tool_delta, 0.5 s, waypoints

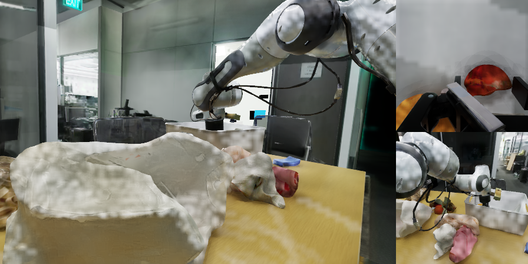R 88 222 962, 11 98 13, 72 1 -70, 67. Camera 254, 1 12 99, 100 -6 0

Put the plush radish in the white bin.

R518500325499499507499
